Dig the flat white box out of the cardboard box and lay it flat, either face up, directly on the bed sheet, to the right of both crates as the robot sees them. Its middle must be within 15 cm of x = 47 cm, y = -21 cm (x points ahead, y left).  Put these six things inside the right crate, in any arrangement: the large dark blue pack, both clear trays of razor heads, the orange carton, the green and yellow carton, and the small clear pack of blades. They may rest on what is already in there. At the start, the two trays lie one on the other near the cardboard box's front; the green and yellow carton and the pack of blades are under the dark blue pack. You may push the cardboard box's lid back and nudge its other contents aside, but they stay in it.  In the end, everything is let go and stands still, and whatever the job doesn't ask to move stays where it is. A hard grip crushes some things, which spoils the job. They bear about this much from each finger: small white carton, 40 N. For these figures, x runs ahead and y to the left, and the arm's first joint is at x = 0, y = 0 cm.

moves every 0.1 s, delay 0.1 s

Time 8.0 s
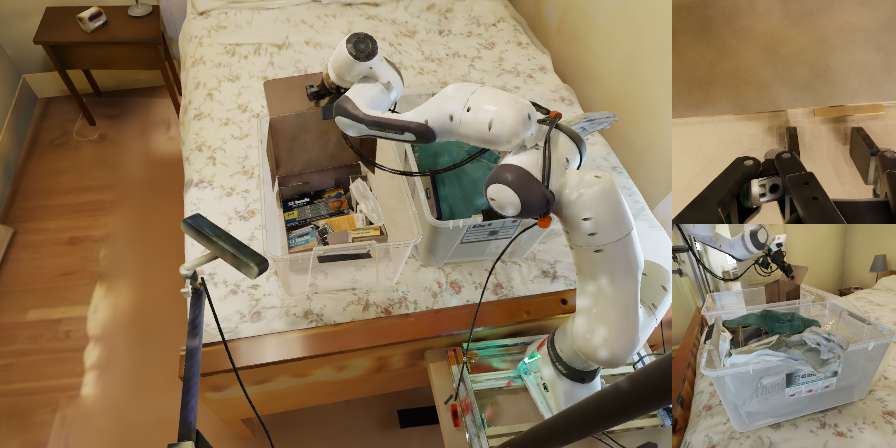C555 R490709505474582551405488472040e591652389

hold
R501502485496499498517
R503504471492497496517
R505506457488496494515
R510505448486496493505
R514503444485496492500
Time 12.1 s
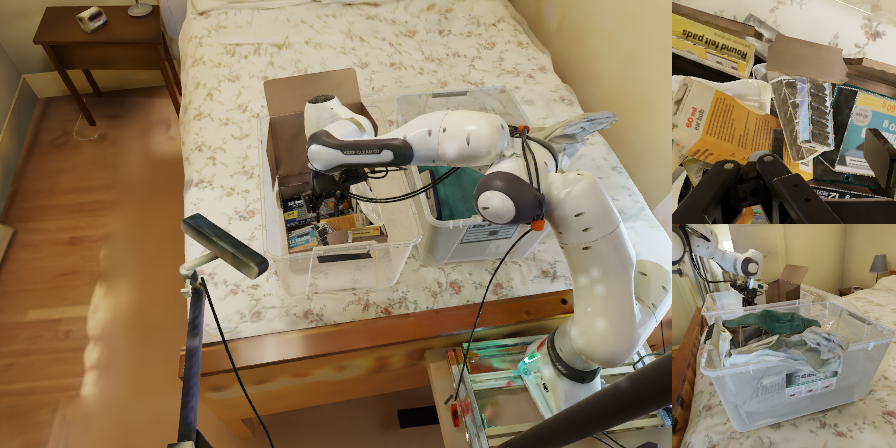C555 R494756435504595469410490457057e586659390

R505499499
R503500499
R502500500
hold
hold
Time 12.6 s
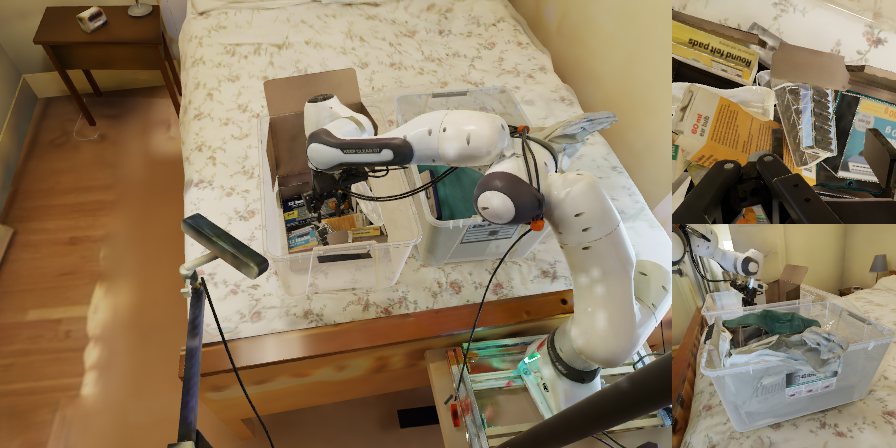C555 R495755434506594467410491457057e586659390

hold
R502511498
R503521495
R503531492
R503537490
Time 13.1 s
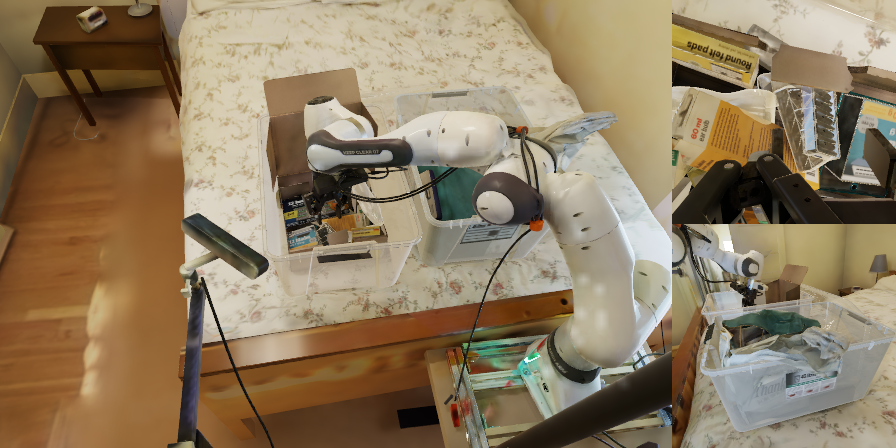C555 R495758433507594467410491458057e585660390

R503536489
R502533489
R502528490
R502526490503500501500
R502522491503499501500
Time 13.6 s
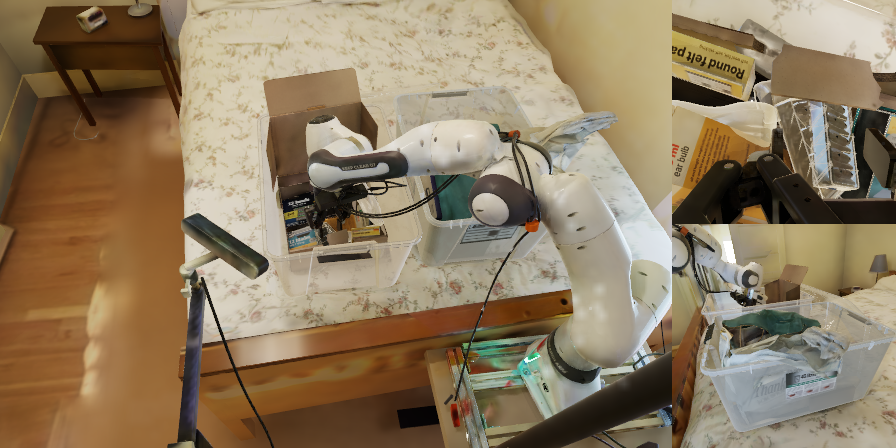C555 R496770430507594466409491459057e584663391

R503520492503499500500
R502513494
R501508497503500501500
R500505498503500501460
R499503498503500501460
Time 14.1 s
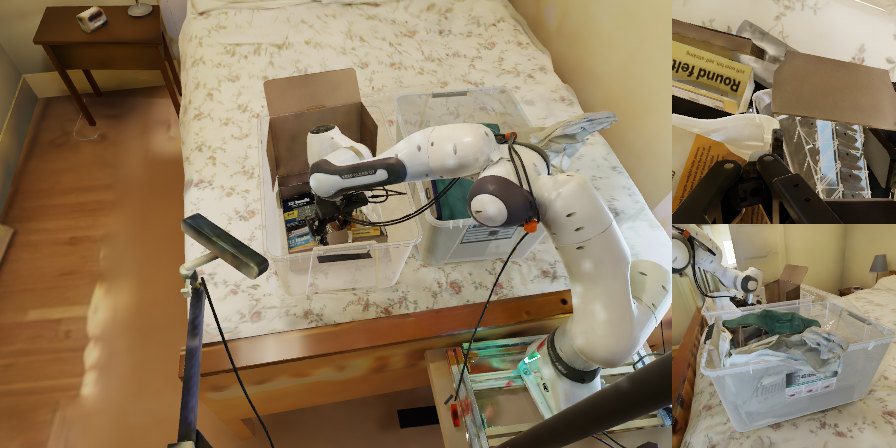C555 R497775428507594466409492459056e584663391

R499503498503500501460
R499503498503499501460
R503504500503500500465
R505505502502500500469
R506505502502500500469
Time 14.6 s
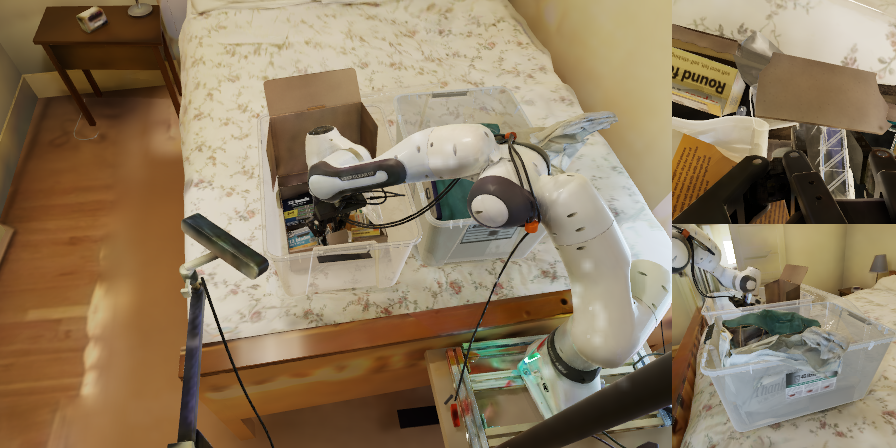C555 R495775427506594467410491458032e584663390

R506505502501500499469
R506504502
R506504502
R506504502
R506504502
R506497504
R505491505
R505483508
R504475511
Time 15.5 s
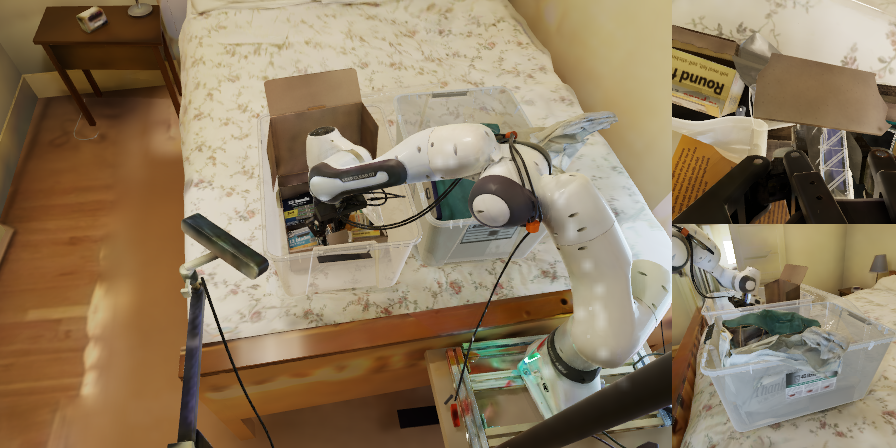C555 R495775427505594468410491458031e584662390

R501459518
R499444525
R497427530500500499472
R495419531500500499474
R495438522499499499474
